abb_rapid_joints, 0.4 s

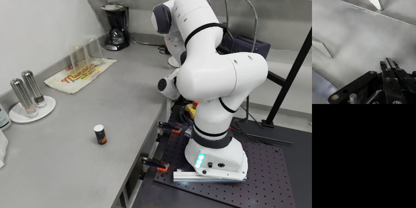R joints -52 60 -14 -111 -101 147 124, 529 116 -99, 56 -46 -69, 3 84 -54, 0. Camera -485 25 682, 74 25 -62, 32 -95 0
MoveAbsJ [-51.7,59.6,-13.7,-111.4,-100.9,146.8,123.9], vmax, fine, tool0;
g_MoveTo 0.0;

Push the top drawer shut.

MoveAbsJ [-51.1,63.2,-14.5,-107.9,-102.9,144.4,128.5], vmax, fine, tool0;
g_MoveTo 0.1;
